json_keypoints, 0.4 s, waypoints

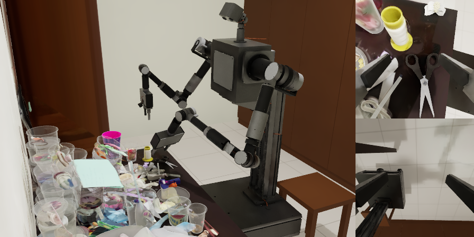R 390 -428 91, -2 0 -100, -2 -100 0, 82. L 456 44 64, 18 -55 -82, -95 -30 0, 70. Camera 956 1674 864, -32 -88 -34, -94 34 0
{"right": {"points": [391.6, -428.4, 211.2, 390.3, -376.9, 91.5, 388.7, -478.7, 91.0]}, "left": {"points": [435.1, 109.6, 161.7, 413.6, 30.0, 63.6, 499.3, 57.2, 64.0]}}

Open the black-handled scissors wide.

{"right": {"points": [390.3, -429.9, 210.2, 388.7, -378.4, 90.5, 387.1, -480.2, 90.0]}, "left": {"points": [428.4, 102.9, 148.5, 413.8, 26.0, 50.4, 483.4, 47.9, 50.1]}}
